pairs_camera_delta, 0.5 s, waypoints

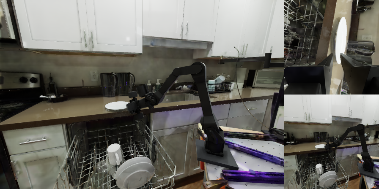R -85 88 790, -64 25 72, -28 -96 8, 16. Camera 301, 0 -98 -22

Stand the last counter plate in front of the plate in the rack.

position x=-37 y=+13 z=+44 rotation rx=-0.1 ry=+0.9 rz=-0.3 grip=-1
